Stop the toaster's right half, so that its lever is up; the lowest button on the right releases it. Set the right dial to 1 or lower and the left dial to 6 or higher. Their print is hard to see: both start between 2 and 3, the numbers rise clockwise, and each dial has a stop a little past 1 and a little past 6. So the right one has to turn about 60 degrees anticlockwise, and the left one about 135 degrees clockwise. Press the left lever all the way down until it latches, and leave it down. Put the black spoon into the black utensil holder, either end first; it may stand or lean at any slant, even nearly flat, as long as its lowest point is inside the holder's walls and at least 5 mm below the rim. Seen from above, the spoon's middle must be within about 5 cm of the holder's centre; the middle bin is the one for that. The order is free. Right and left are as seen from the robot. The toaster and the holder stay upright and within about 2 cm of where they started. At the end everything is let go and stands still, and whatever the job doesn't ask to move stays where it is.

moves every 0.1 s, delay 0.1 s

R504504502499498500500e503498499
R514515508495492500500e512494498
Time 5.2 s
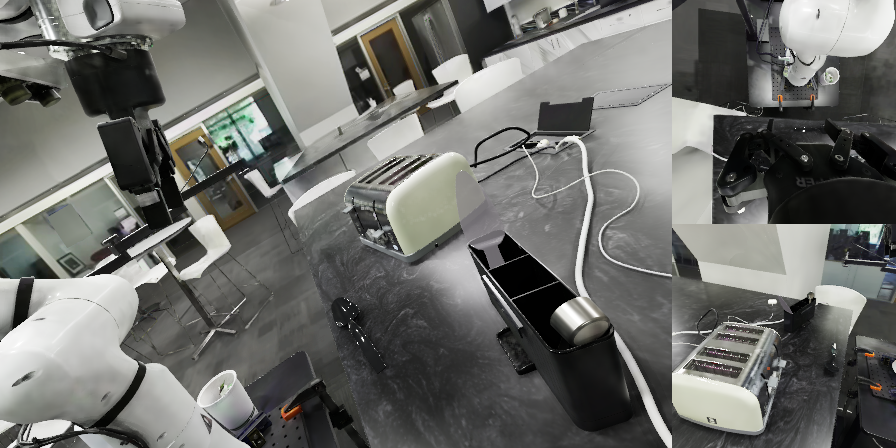C517 R445504343472596498474495596087e348450340

R530532518489482500500e525488498
R545552530482470500500e541481499
R553570544477459501500e556476504
R553584560474449501500e566474512
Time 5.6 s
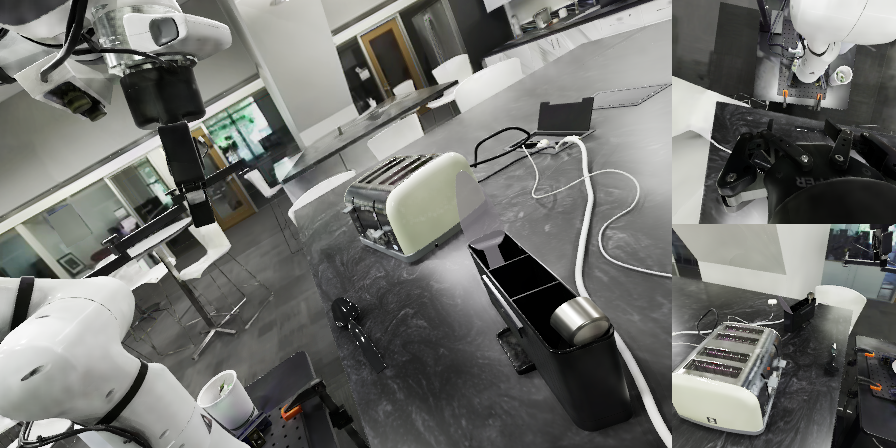C517 R455516352477595479452508588087e356447340

R545593573475440501500e571476521
R531598584477435502500e569480529
R512598588481433504500e564485536
R494593585484435506500e555491539
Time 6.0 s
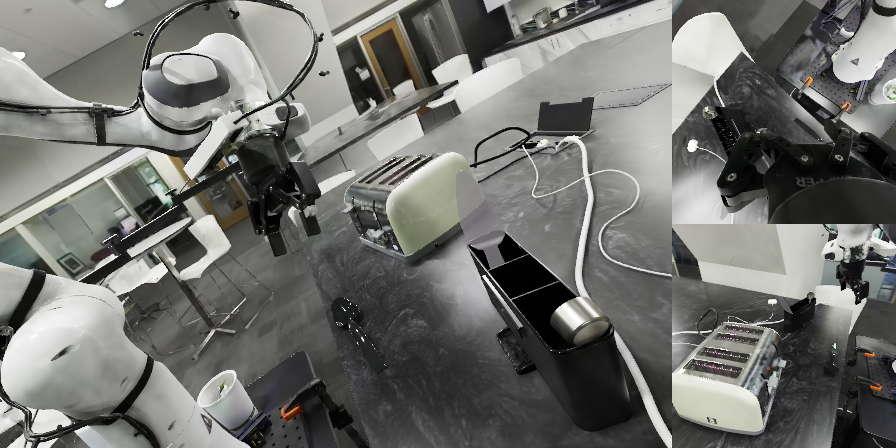C517 R464545378502586449411524538087e373441346

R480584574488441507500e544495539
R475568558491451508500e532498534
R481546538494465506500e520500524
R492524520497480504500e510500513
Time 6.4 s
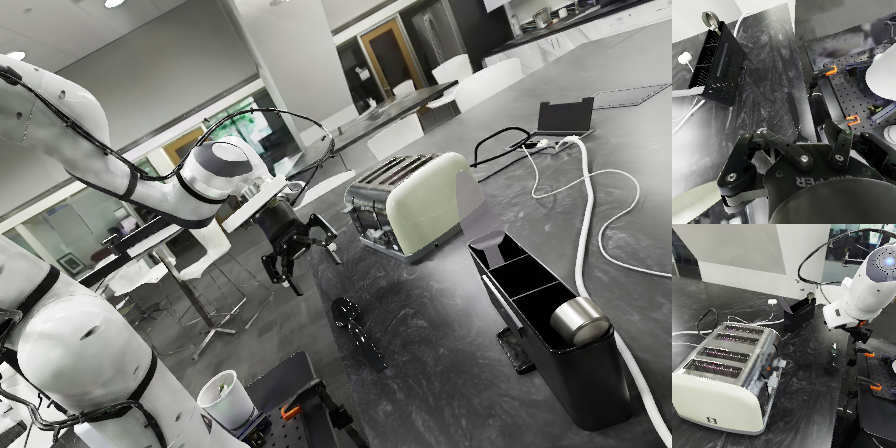C517 R455569398525581447403520484087e385439356

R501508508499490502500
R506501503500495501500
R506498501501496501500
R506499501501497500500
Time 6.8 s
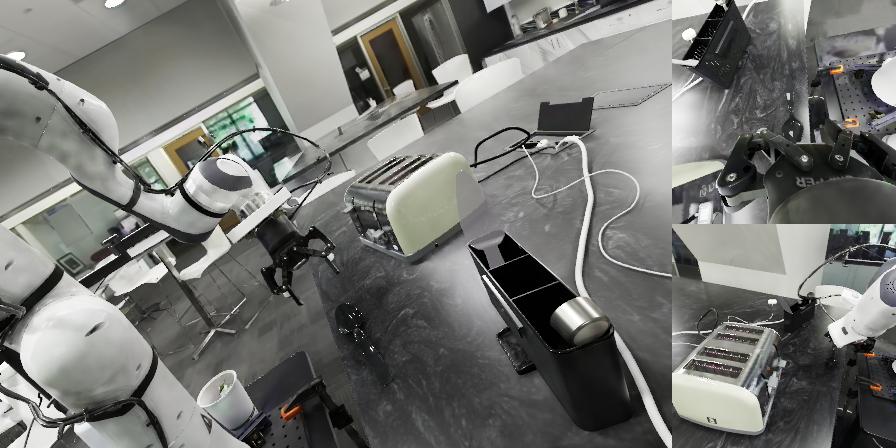C517 R454571400527581447404517477087e387440358

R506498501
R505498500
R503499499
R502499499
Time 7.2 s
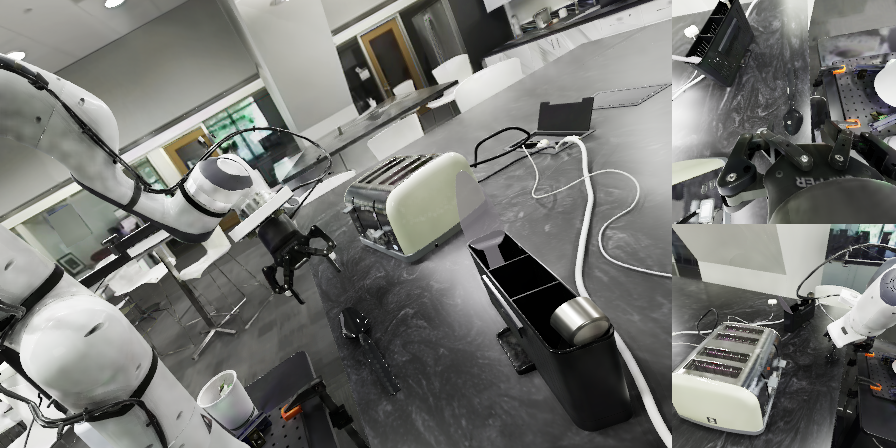C517 R456571401528581448405517475087e387440358

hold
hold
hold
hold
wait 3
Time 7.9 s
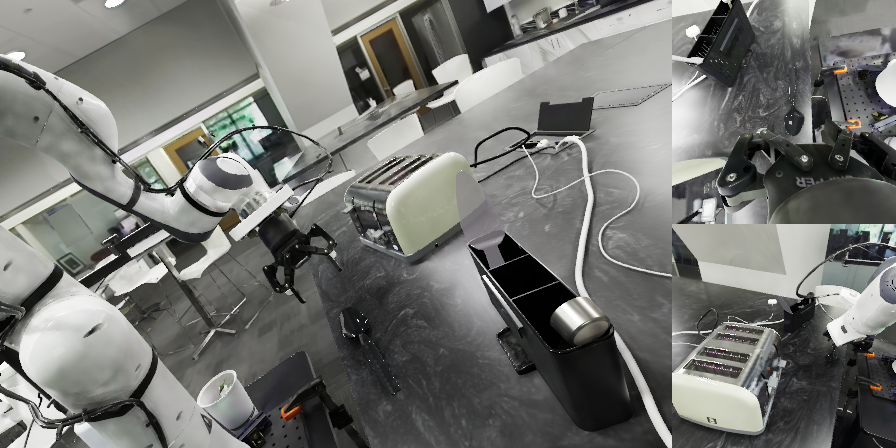C517 R456571400528581449405518475087e387439358

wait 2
R504510491500500500460
R509520481500499500460
R510525476500500500460
R511532473500501501465
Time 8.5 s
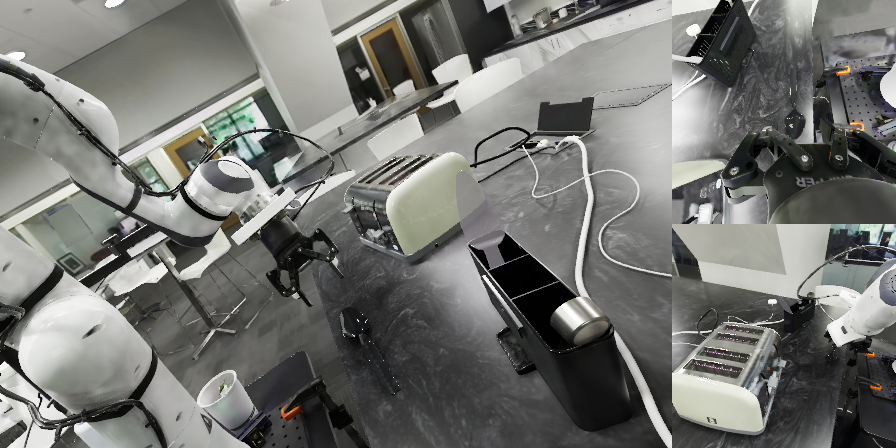C517 R458574396530581449405518473066e388440358

R511534475500501501475
R510534478500502500484
R507527486500502500493
R505525490
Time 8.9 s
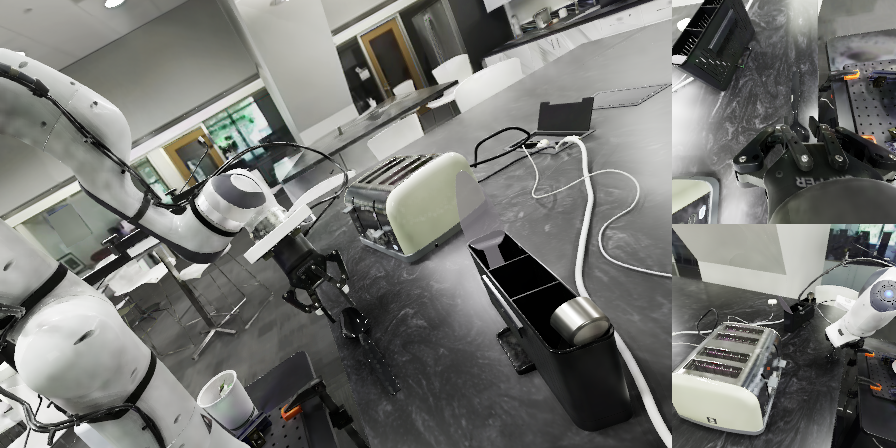C517 R461582389530581450406517472040e391440360

R505522493
R505521494500503499500
R505520494500503499500
R504518495500503499500
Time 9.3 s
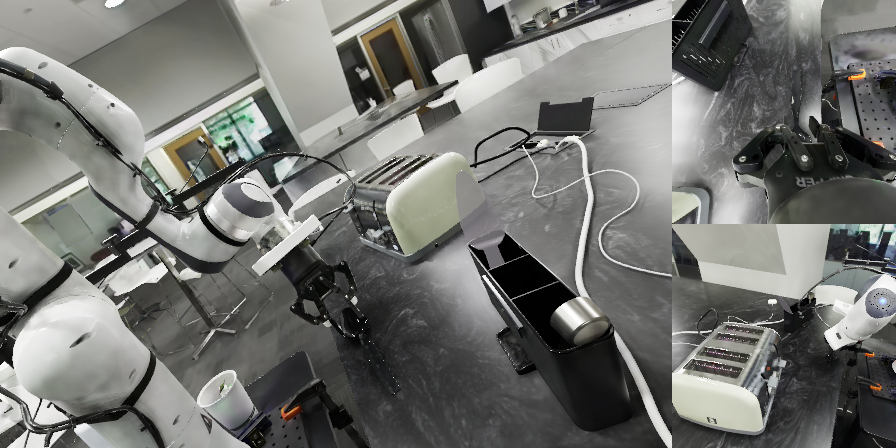C517 R462586387530581450406517471040e395440362

R503515496500503499500
R503514497500503499500
R503514497500503499500
R503515497500503499500
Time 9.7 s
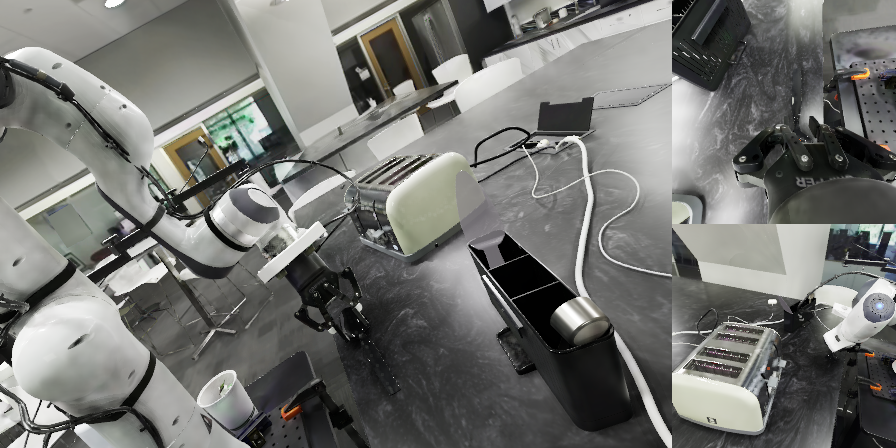C517 R463589385530581450406517471040e398441364

R503515497500504499500
R503512498500504500500
R503510500500503500500
R504507501500503499500
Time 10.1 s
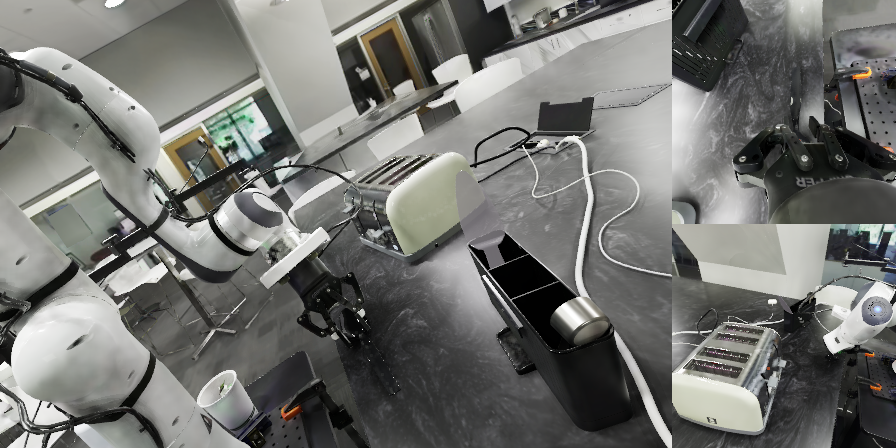C517 R462591384529581450406516471040e400441365

R505506502500503499500
R505505502500503499500
R505505502500503499500
R504505501
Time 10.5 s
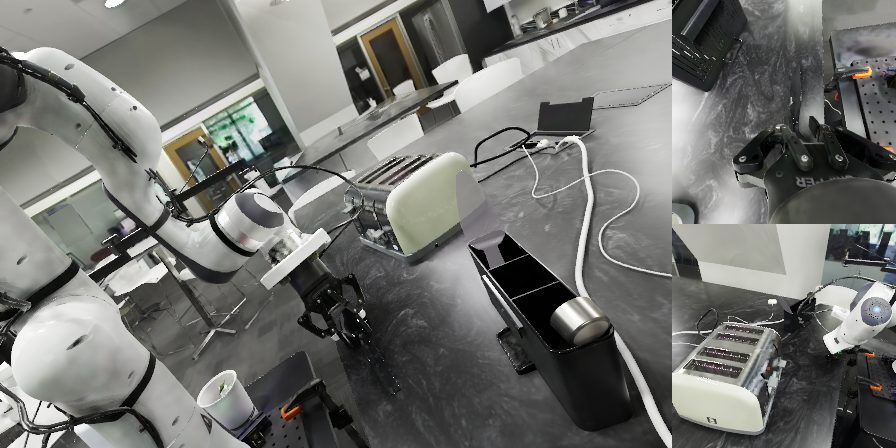C517 R463592384529581450405517472040e401442365

R503504501
R502503501
hold
hold
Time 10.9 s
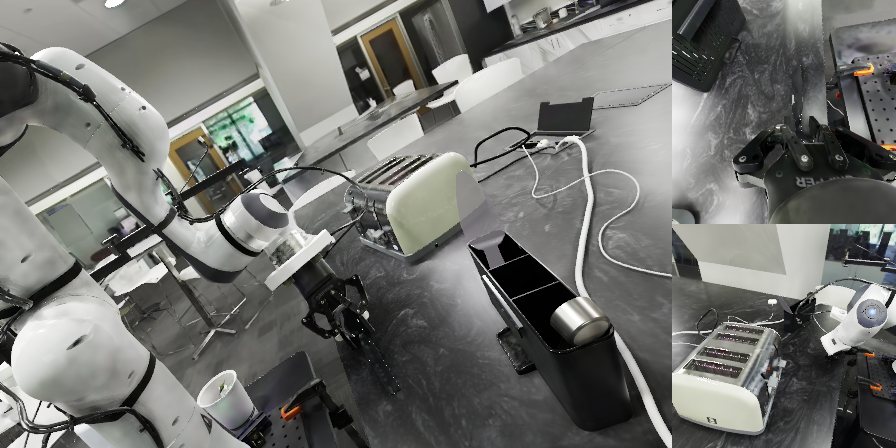C517 R464593385528581449405517474040e402442367

hold
R499498499
R499498499
R499498499
R499498499
R499498499
R499498499
R499498499
R499498499
R499498499
R499498499
R499498499
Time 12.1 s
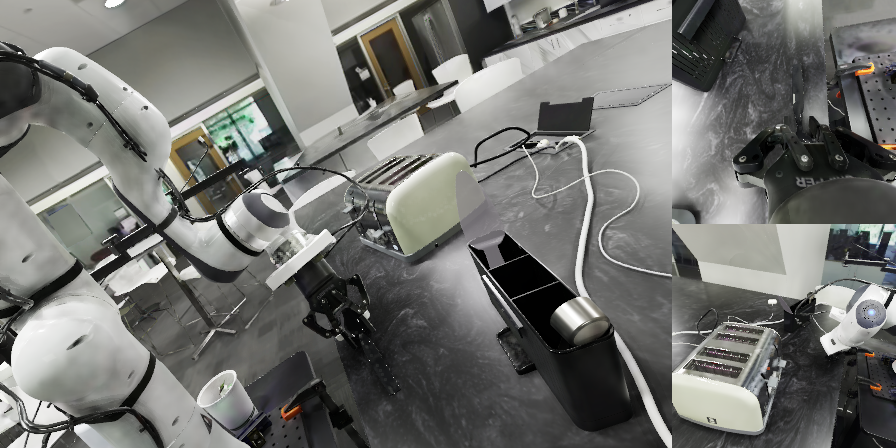C517 R464593385529581449405517474040e403442367

R499499499
hold
hold
hold
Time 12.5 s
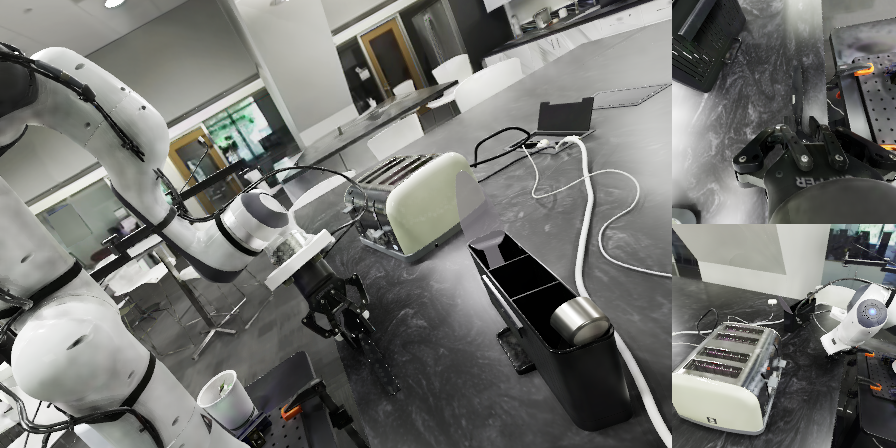C517 R464593385529581449405517474040e402442367

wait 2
R500500500500500500460
R500500500500500500460
R500500500500500500463
R500500500500500500472
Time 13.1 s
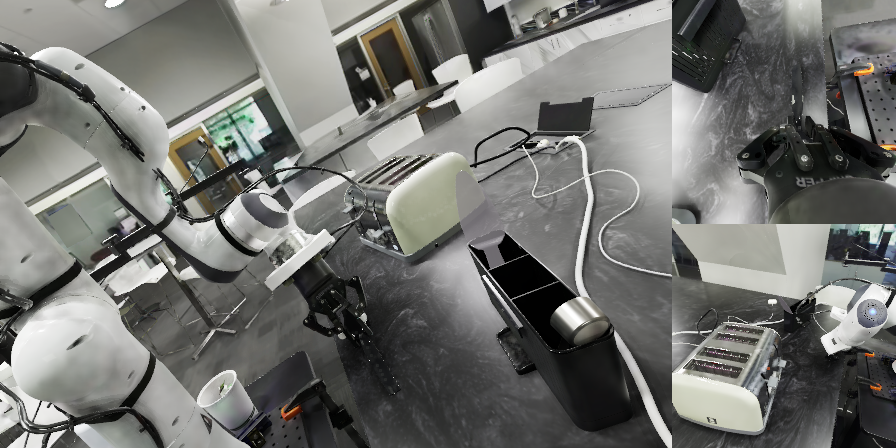C517 R464593385529581449405517474019e402442366

R500500500500500500481
R500500500500500500487
R500500500500500500487
R500500500500500500487
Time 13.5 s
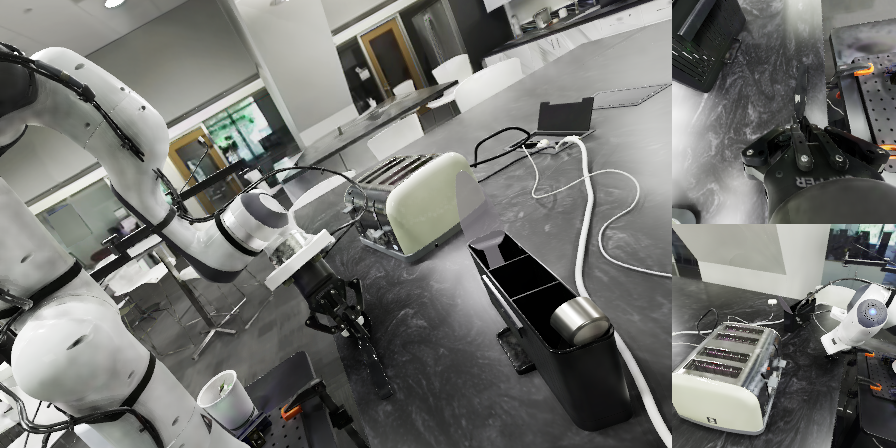C517 R464593385529581449405518474013e401442365

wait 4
R502489500
R504478500
R510458499503505501490
R513442498505510502490
R519428496510519502490
R524422494514526502490
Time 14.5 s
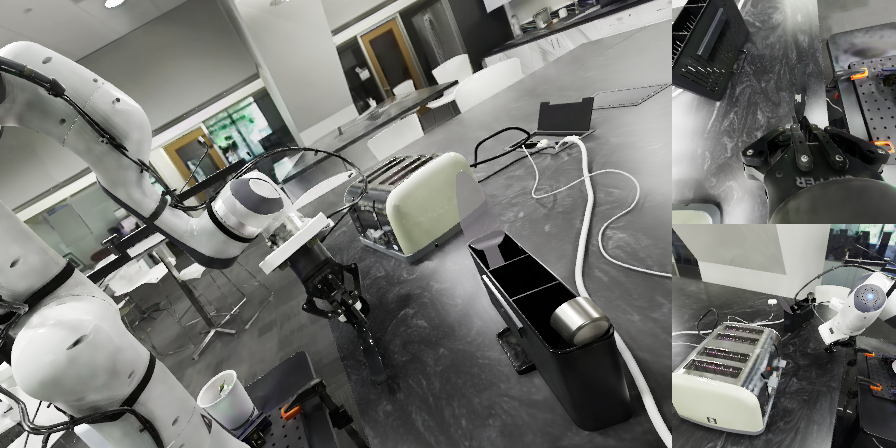C517 R468580384525583450403519483013e393440359

R527425490517530502490
R529431488519533501490
R531440485520534500490
R532446484519534499490
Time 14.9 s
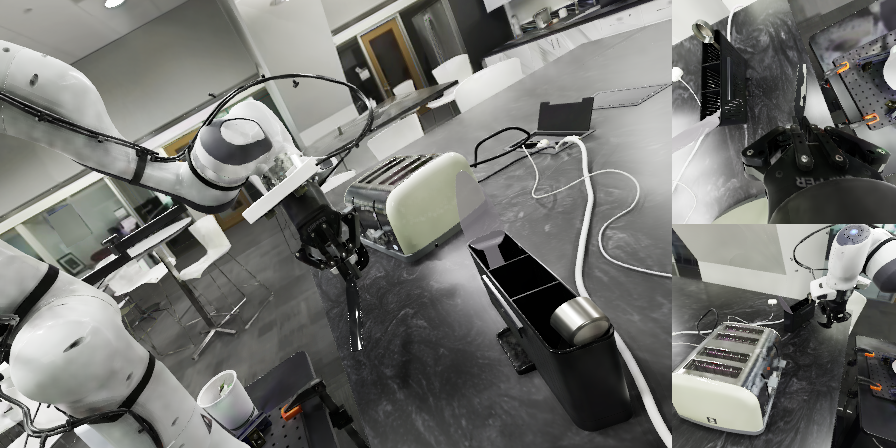C517 R477558380511591460404520519013e383440349

R535452483519534498490
R537456482518535496490
R540460481517537494490
R541464480516537493490
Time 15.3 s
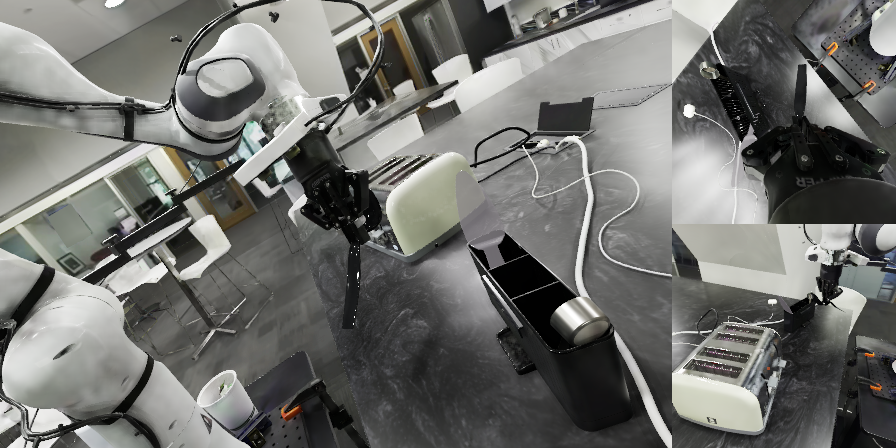C517 R488543373506597476418518554013e380440345

R542468480515538491490
R544471479515538490490
R547476479514538488490
R550480478513537486490
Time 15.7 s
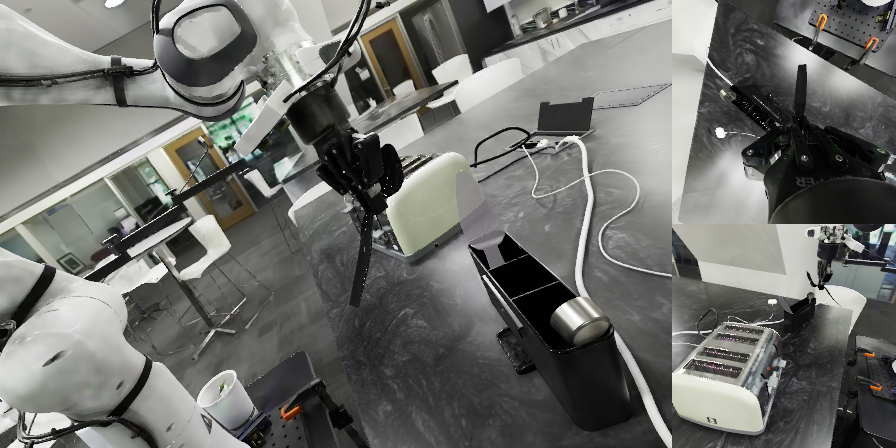C517 R499533364510599487446516582013e380440344

R552485478511537485490
R553489478509537484490
R554494478508538483490
R554497477506538483490
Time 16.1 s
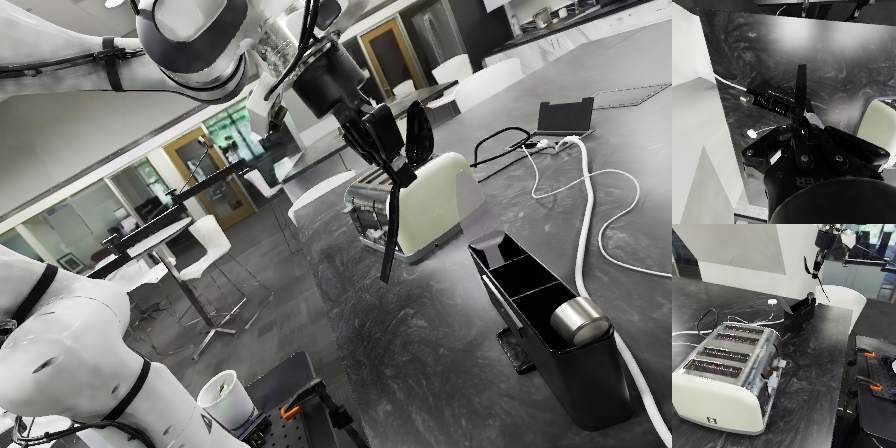C517 R512528357523597491482513598013e381440345

R553500475503537483490
R553502474501537482490
R548505478499534484490
R543507482498530485490
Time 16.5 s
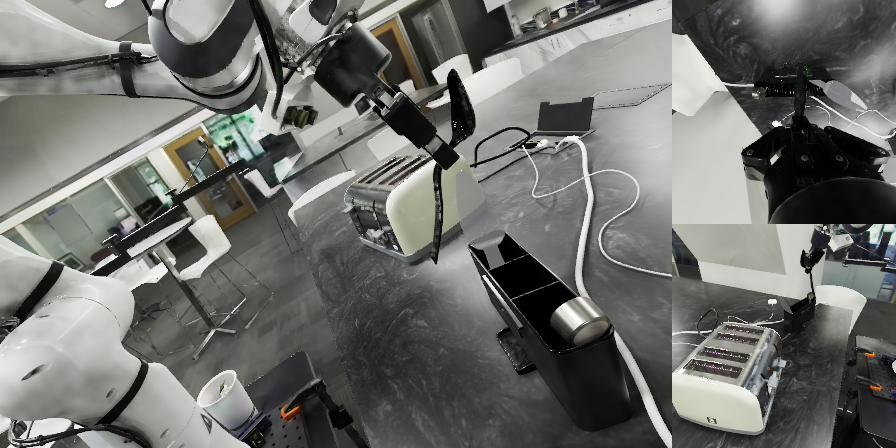C517 R524527349536592483521510597013e385440348

R536507487498524488490
R531507490499519491490
R524505494499512494490
R519504496500507496490
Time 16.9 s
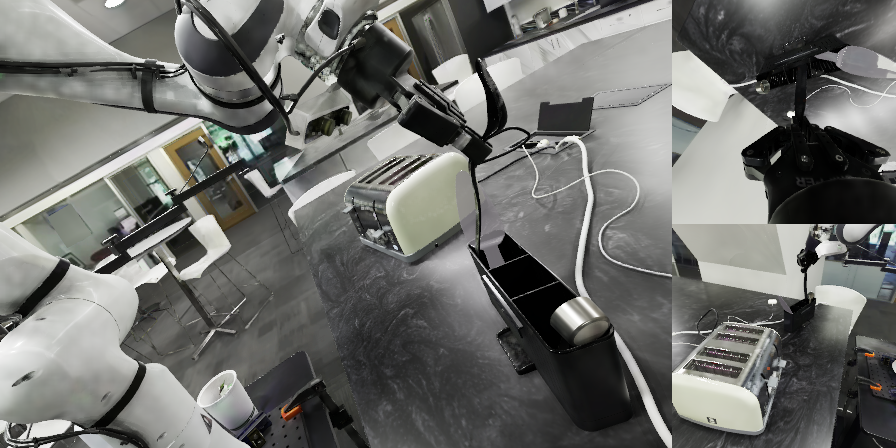C517 R530528345540587473541508591013e390439350

R516503498500504498490
R513503498
R513503499
R512503499
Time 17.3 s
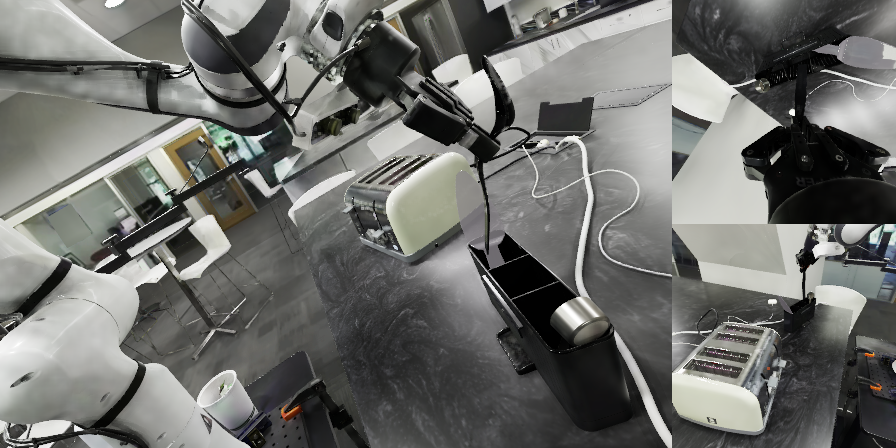C517 R531528345541587472544508589013e392440350

R511504500
R508503500
R505502500
hold
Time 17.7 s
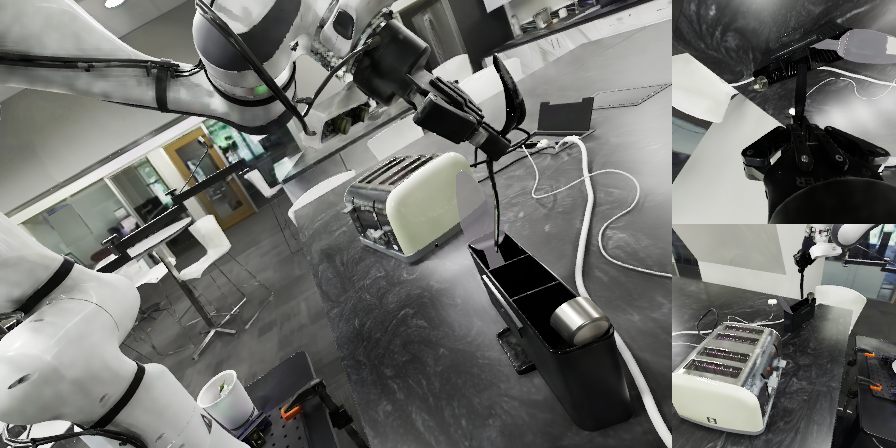C517 R534529345541587472545508589013e394440351

hold
R498498500
R498498500
R497499500
R497499500
R497499500
R497499500
R497499500
R497499500
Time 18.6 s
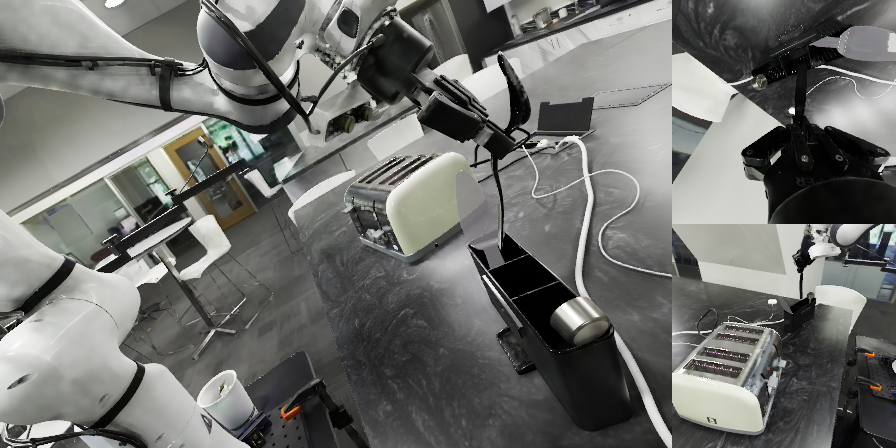C517 R535529345541587472545508589013e395440351

R497500500
R497501500
R497502500
R498502500
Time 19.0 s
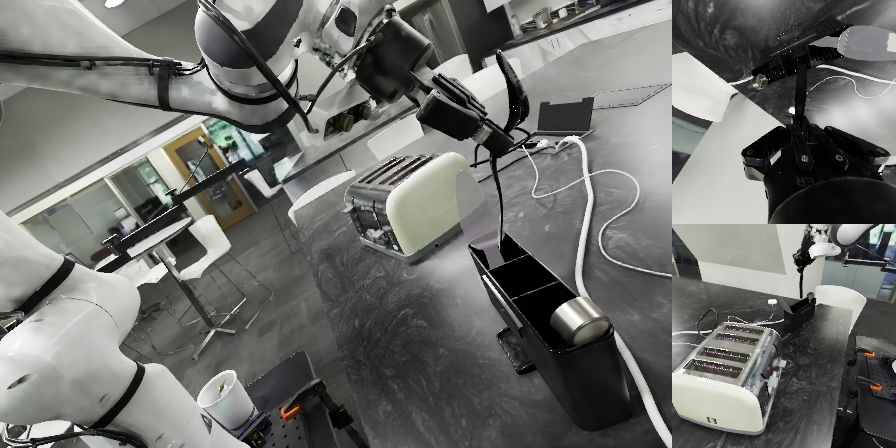C517 R534529345541587472545508589013e395440351

hold
hold
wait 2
R497504501496497495490
R494509502493494491490
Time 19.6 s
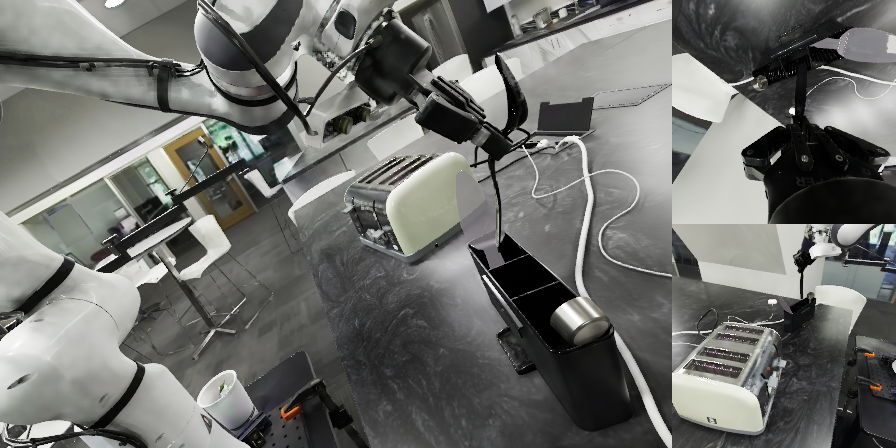C517 R534529345542586471544509589013e394440351

R490515504492493488490
R487518505492492487490
R486521505493493486490
R486523504495495486490
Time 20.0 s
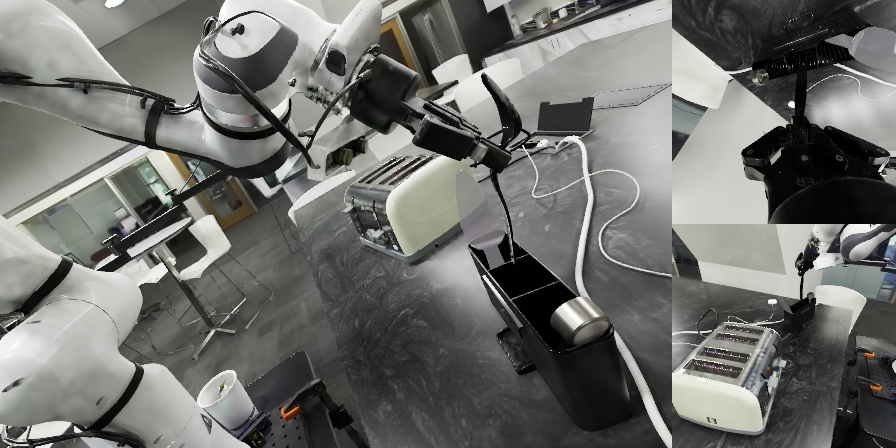C517 R532534345556576466538513592013e392440351

R486528504497497486490
R487530503499499487490
R489532504500500487490
R491534504501500487490
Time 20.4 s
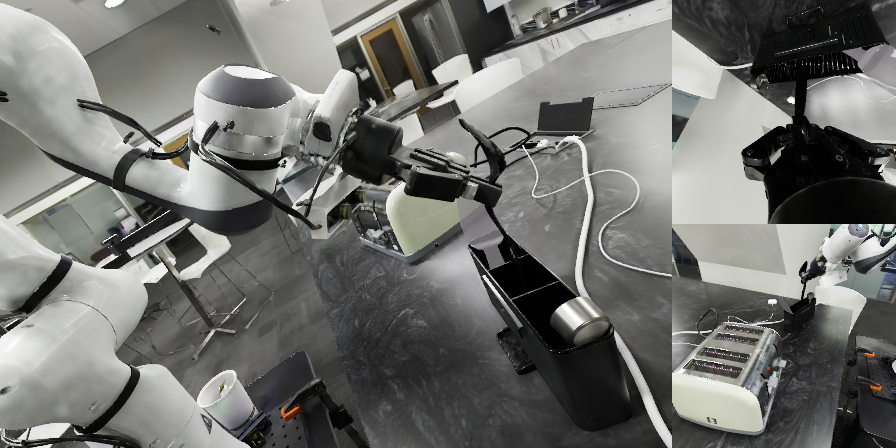C517 R527542346567565464537512592013e391439352

R494534504502500487490
R497531502501501488490
R500526502501502490490
R503516503501502493490
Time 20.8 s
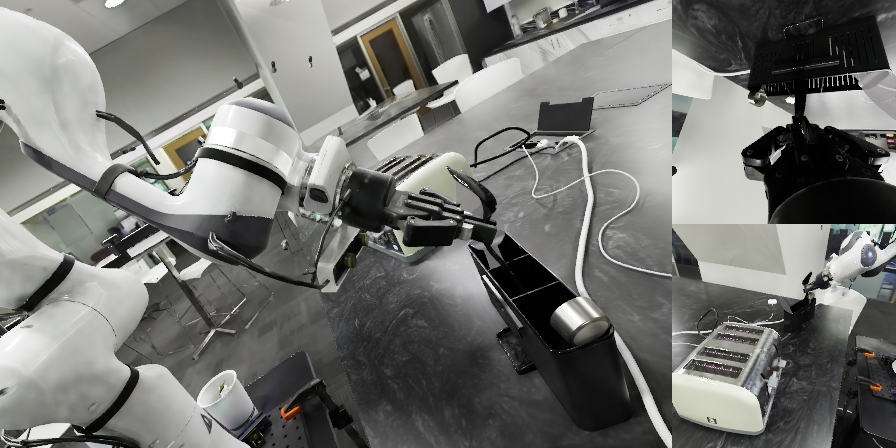C517 R523552346575557466537507593013e394440353

R504512504500502494490
R504510503500501494490
R503510502499501494490
R502511502499501495490
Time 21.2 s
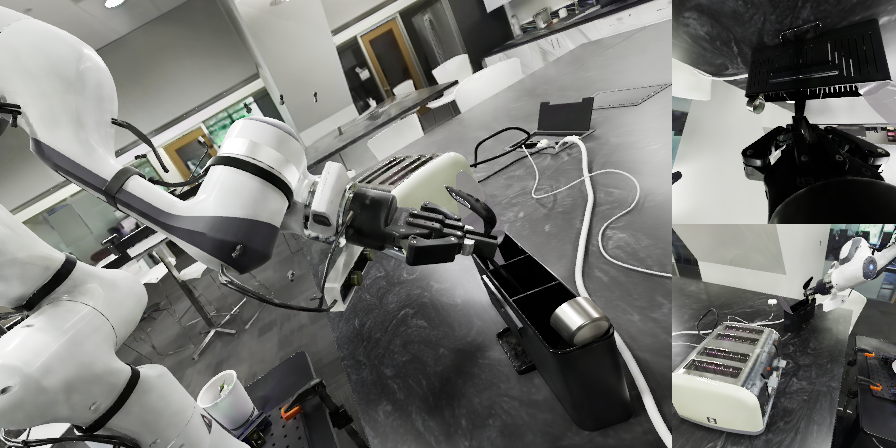C517 R522556347578553466537505593013e396440353

R503511502499501495490
R503511502500501495490
R503511502500501495490
R504509502500501496490
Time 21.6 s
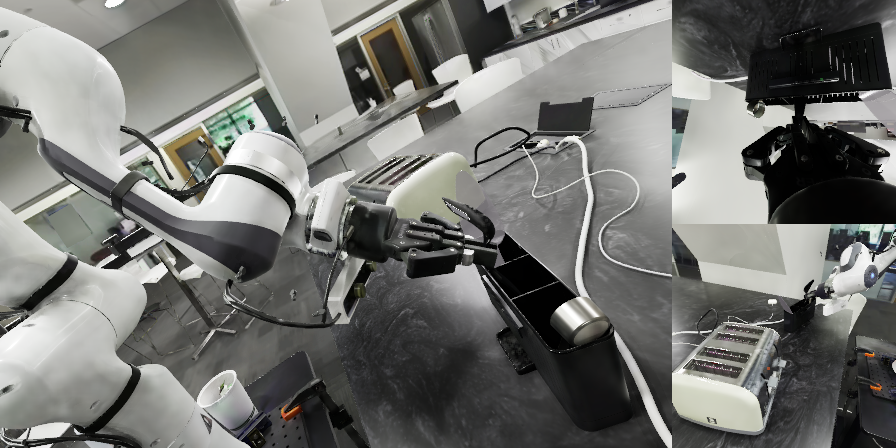C517 R521558347579550465538504592013e398440354

R504506502
R505503502
R506501502
R506501502
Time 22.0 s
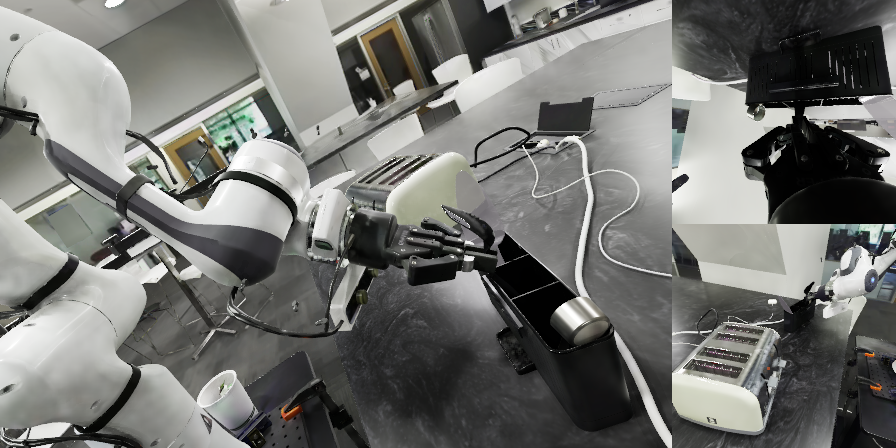C517 R521560347580549465538503592013e399440354

R506501502
R505502502
R504502501
R504501500
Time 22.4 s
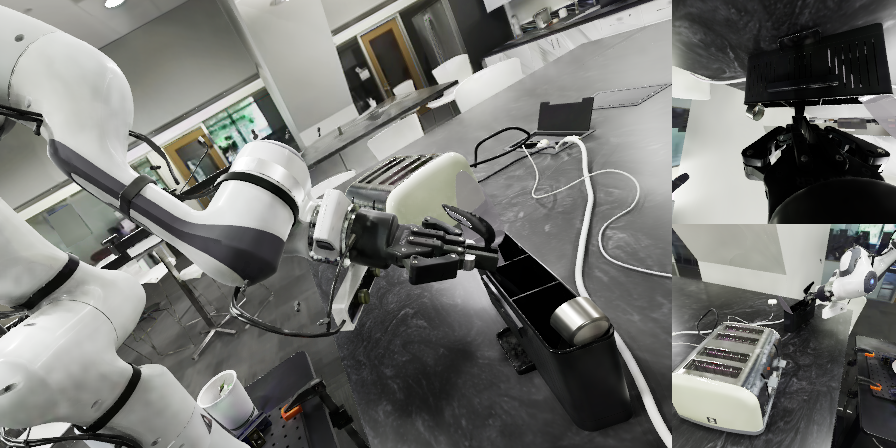C517 R521560347580548465539503592013e399440354

R503500500
R503499500
hold
hold
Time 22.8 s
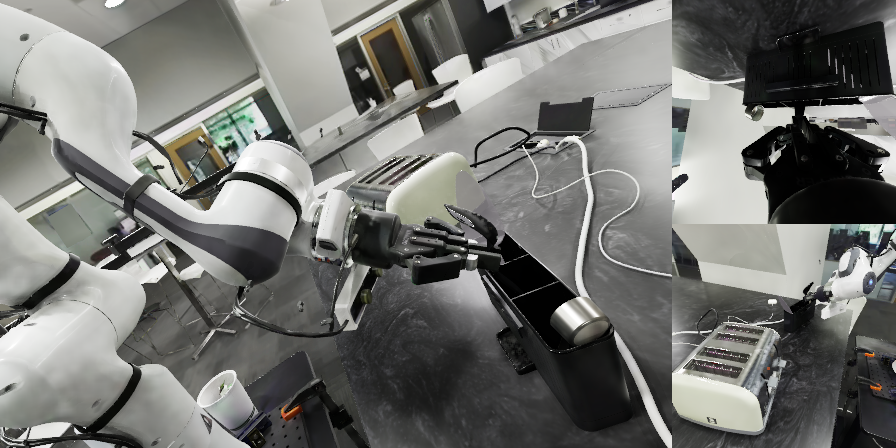C517 R522560347580548465539503592013e400441354

hold
hold
hold
R499501500500500500540
R499501500500500501540
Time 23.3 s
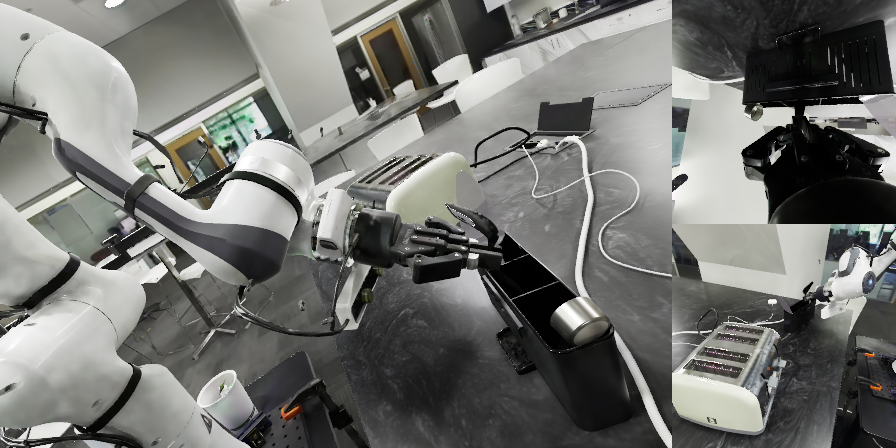C517 R522560347580548465539503592014e400441354

R498500500500500500540
R497500501500500500534
R486499506500500500526
R475497511500500500517
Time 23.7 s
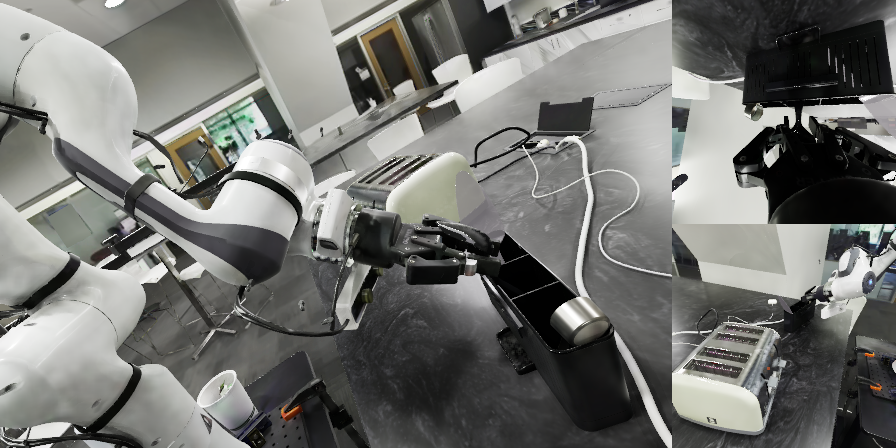C517 R522560348580548465539503592048e399440354

R465494514501500502508
R460489514502501504500
R459484512504501509500
R461481510505501514500
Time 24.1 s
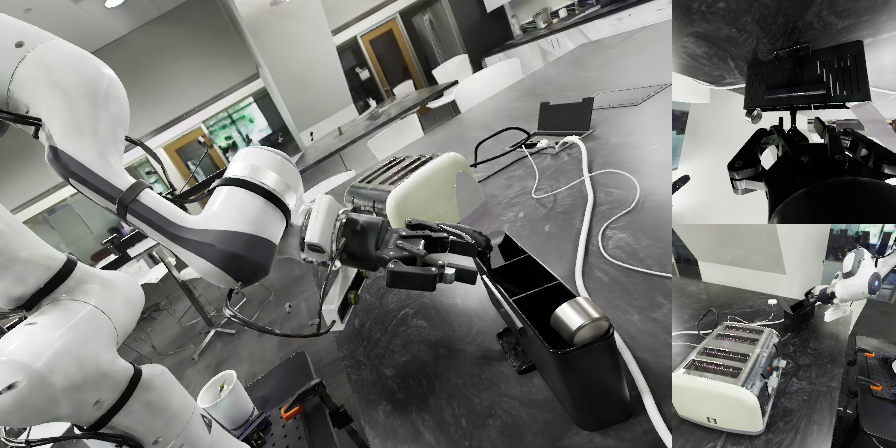C517 R515561352579552466538502592057e394440354

R471482506504500511500
R474481503506500514500
R473484503508500519500
R471484504509500523500
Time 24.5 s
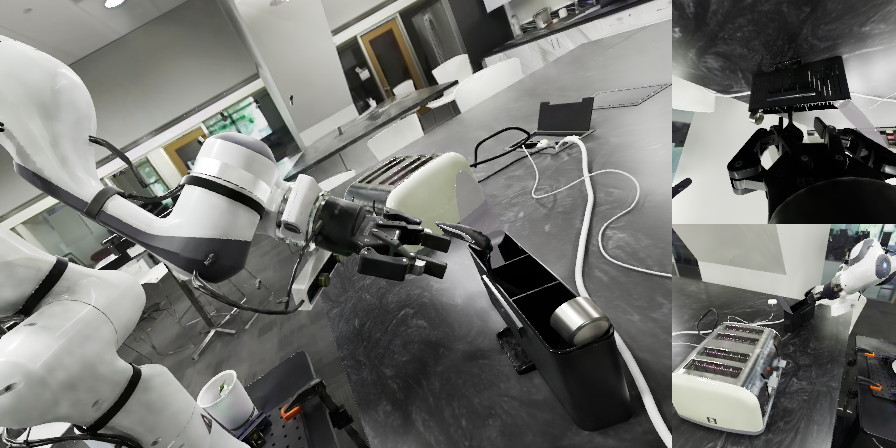C517 R508557355569565469539502592057e384439353

R471481506511499524500
R476484505508498518500e458505486
R479489504506497512500e466505487
R483493504504496506500
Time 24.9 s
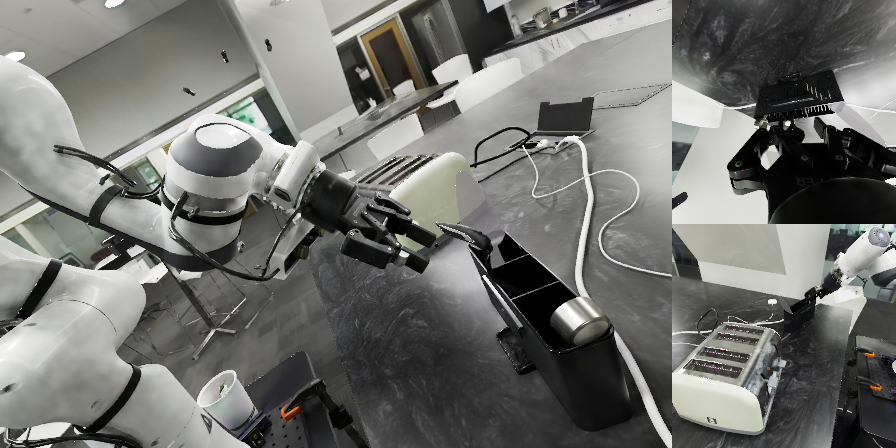C517 R504552356556579474540502592057e377440352

R486498501501497503500
R489500500
R491500500
R493499500
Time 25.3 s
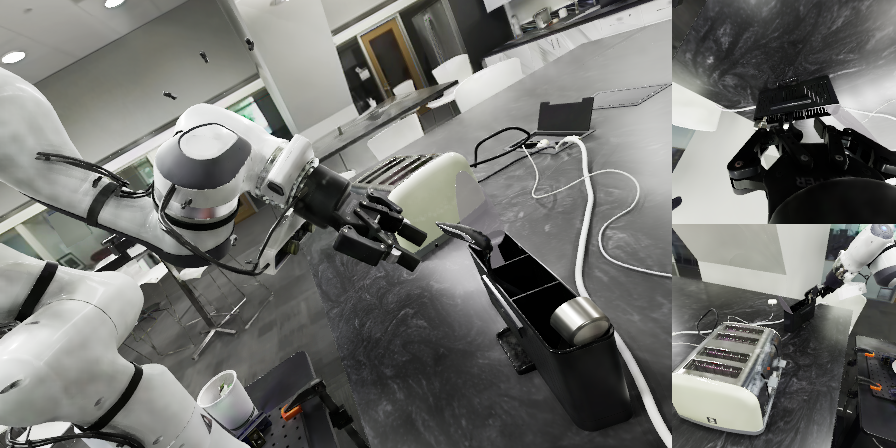C517 R502552356555580475538503593057e374440350

R494498500
R496498499
R497498499
hold
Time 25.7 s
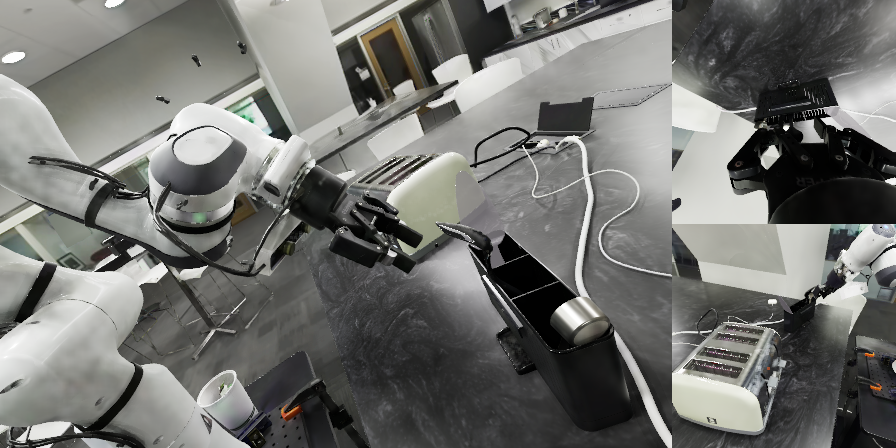C517 R501552356554580476537502593057e372441350

hold
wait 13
R502503502499500501500e505499501
R502507505496499503500e511498504
R503514511491496505500e521496508
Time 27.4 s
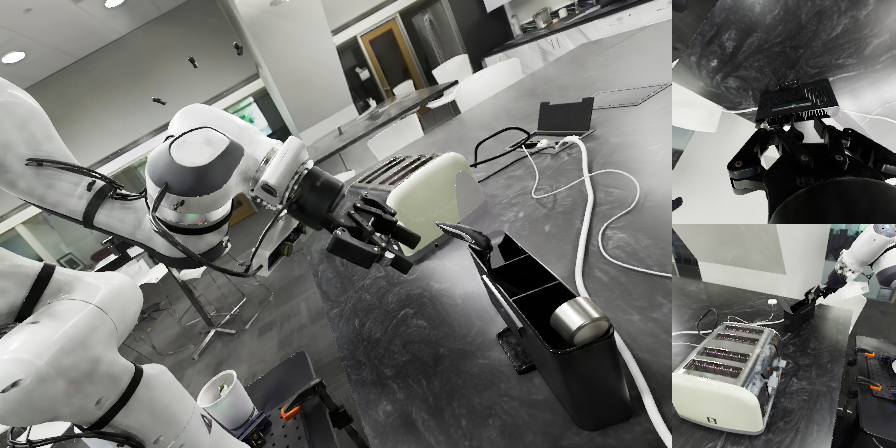C517 R500552356554581475537504593057e373441350

R504522520485493508500e533495514
R506530529479490510500e545495519
R507536540475486511500e557497523
R508540552473483511500e567500526
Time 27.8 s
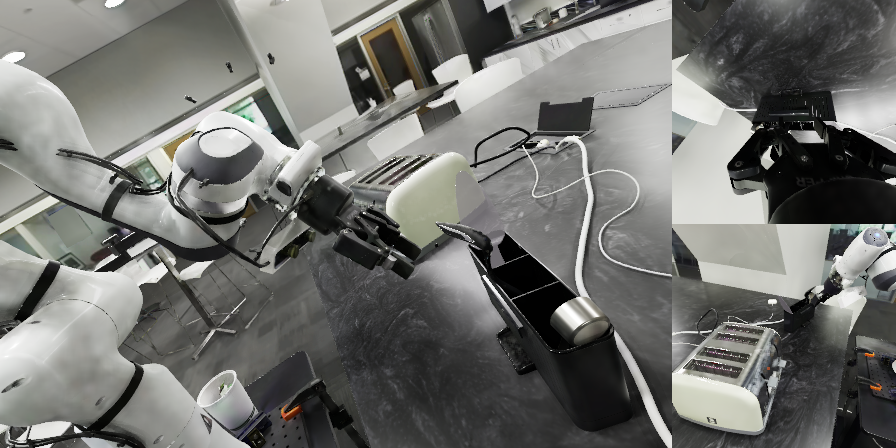C517 R499559363548580464528525593057e381440354

R507542565472481510500e573504528
R504543579473479507500e577509530
R498542594476477505500e579515531
R490540607480476503500e578521531
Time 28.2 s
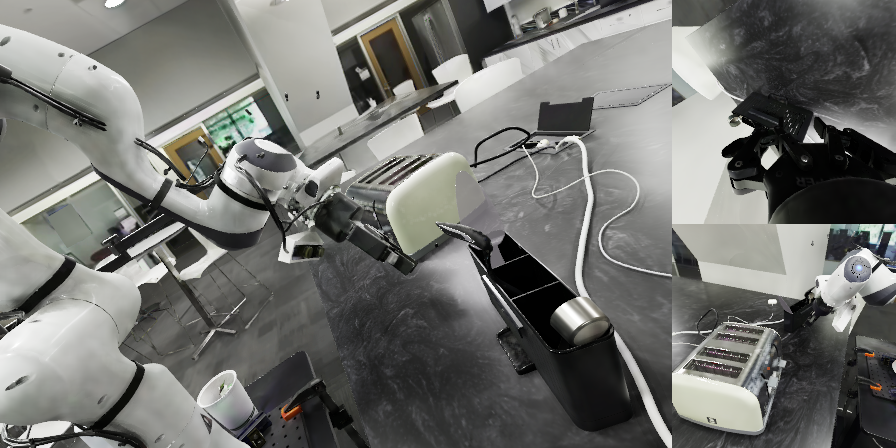C517 R496571384550572452503554584057e398441363

R482534617485475501500e576526530
R473526623491476499500e572530526
R466516623497479498500e568533523
R461506618502482498500e563534519
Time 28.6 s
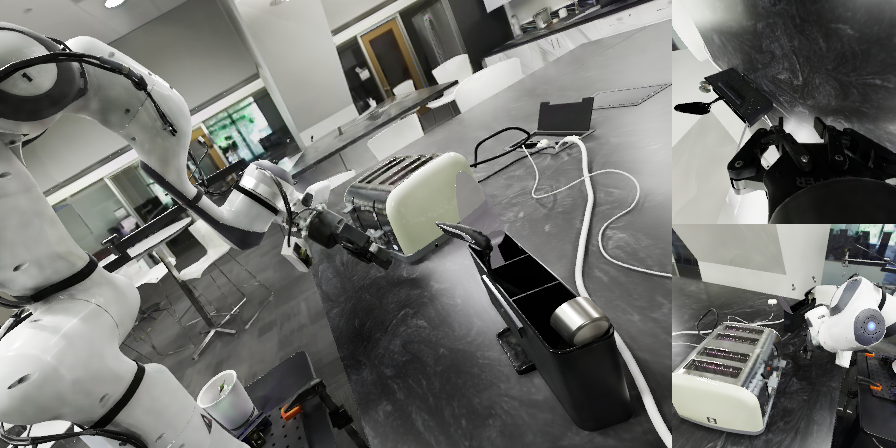C517 R484578420562565456481567571057e415447372

R458496610506485498500e558535515
R459487599509488498500e552534512
R463481585511492499500e546532509
R471479569511495500500e540529505
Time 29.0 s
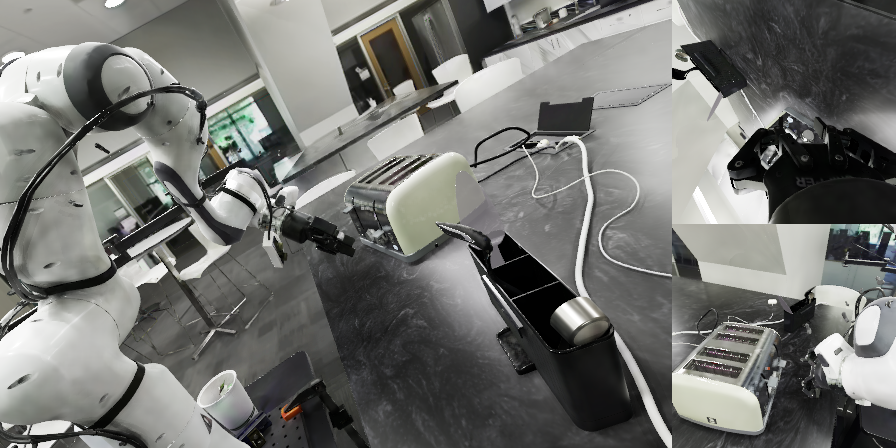C517 R467574451569565468470566569057e427455378

R480481552511498500500e533525503
R491487535509499500500e526519500
R500493520507500499500e519514498
R506497511506501499500
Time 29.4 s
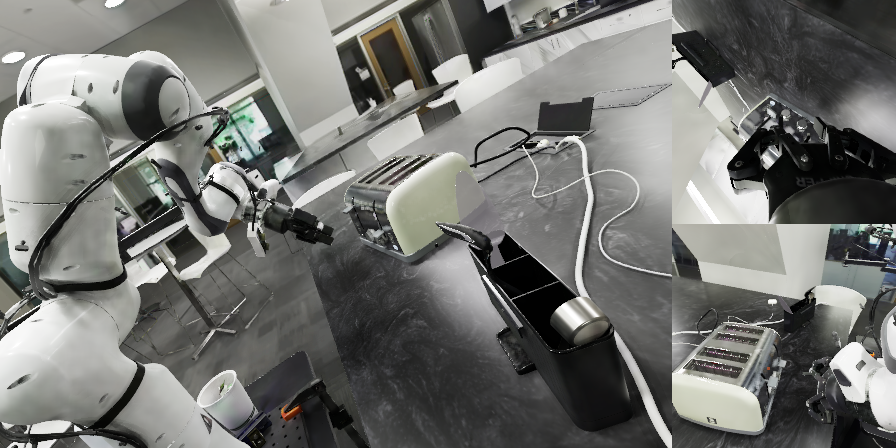C517 R459569462569567474466562571057e433460380

R508498507505501498500
R508497506505501498500
R507496506505501497500
R507495506505501497500
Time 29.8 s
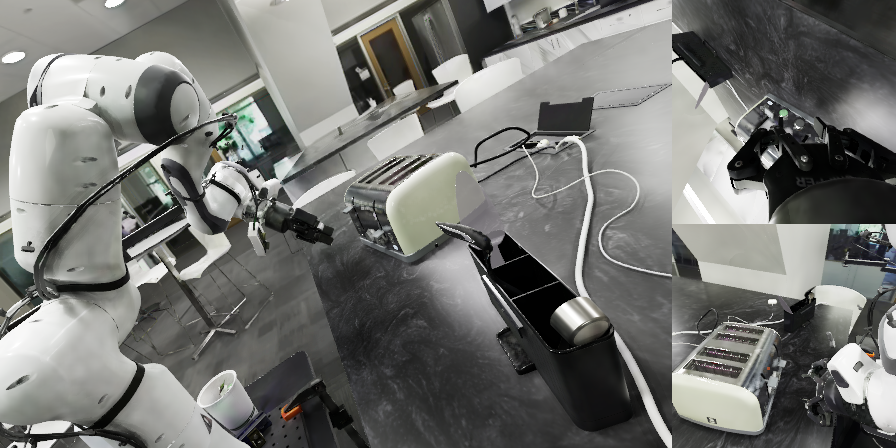C517 R460570463569568474466561572057e435461380

R505496504504501497500
R503497502503500498500
R501499501
hold
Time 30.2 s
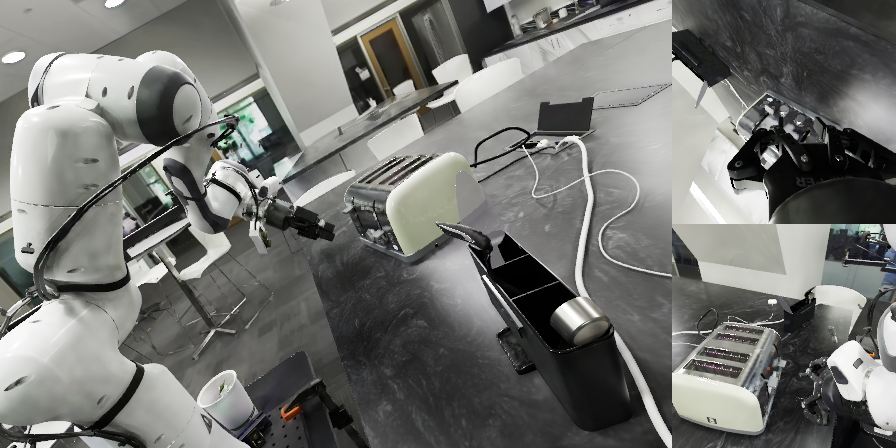C517 R461569464570568477468559575057e436462379

hold
R499501498
R499501498
hold
hold
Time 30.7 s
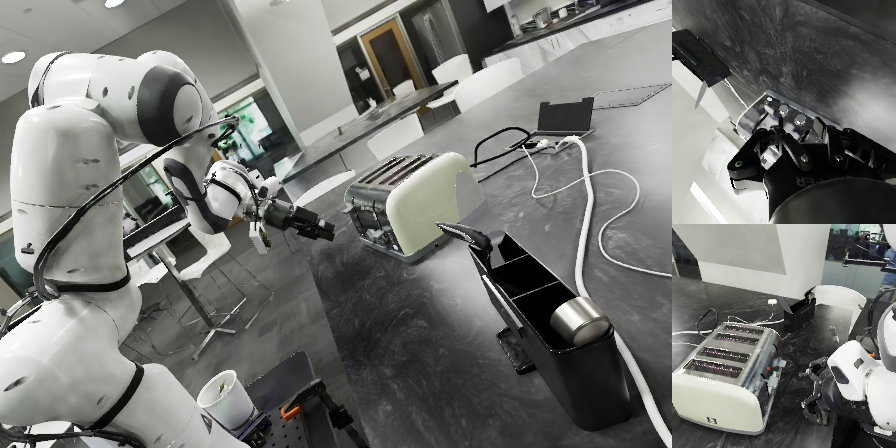C517 R461569464570567477468559575057e436462379

hold
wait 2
R511509503497500499491
R522520506495500499491
R521521506494500499494
